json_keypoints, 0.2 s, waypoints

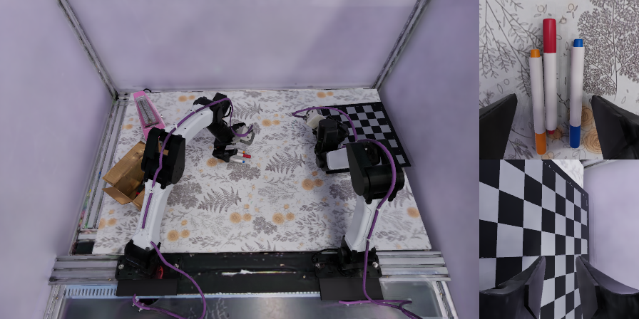R 479 -356 82, 86 -41 -32, 6 -53 85, 34. L 420 54 29, -13 -52 -85, -96 26 -1, 77. Camera -169 14 958, 51 1 -86, 0 -100 -1
{"right": {"points": [375.9, -306.5, 120.1, 477.0, -341.6, 59.4, 480.2, -370.1, 105.3]}, "left": {"points": [436.3, 116.5, 130.5, 373.6, 67.3, 28.7, 466.8, 41.7, 29.5]}}

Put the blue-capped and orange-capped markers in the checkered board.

{"right": {"points": [375.9, -306.3, 120.2, 476.8, -341.5, 59.2, 480.0, -370.2, 105.3]}, "left": {"points": [435.0, 119.8, 121.0, 373.6, 70.0, 19.7, 463.1, 47.1, 18.8]}}
